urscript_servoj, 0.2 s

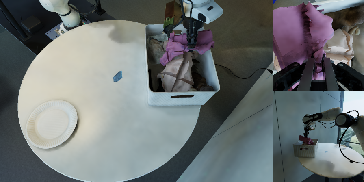R joints 11 27 -2 -69 0 109 -24, 744 118 212, 20 3 -98, 54 -84 8, 14. Camera 904 -405 778, -30 35 -89, 75 67 1
servoj([0.1877, 0.4775, -0.0309, -1.2030, -0.0083, 1.8963, -0.4142])
rq_move(214)

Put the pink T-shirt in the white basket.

rq_move(117)
